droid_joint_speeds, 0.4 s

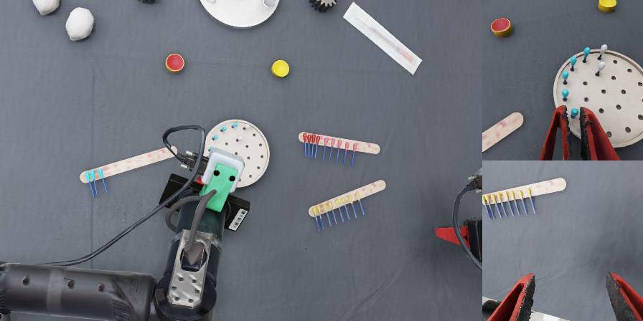R joints 21 111 -31 -23 -76 74, 256 -262 126, 7 19 -98, 15 -97 -18, 49. L joints 8 150 -47 99 87 -74, 356 66 46, 71 -27 -65, -36 -93 0, 13. Camera 300 191 719, 9 -24 -97, -3 -97 24

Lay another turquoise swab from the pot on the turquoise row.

[0.00, 0.00, 0.00, 0.00, 0.00, 0.00, 0.49, 0.01, 0.01, -0.06, 0.02, -0.05, -0.01, 1.00]
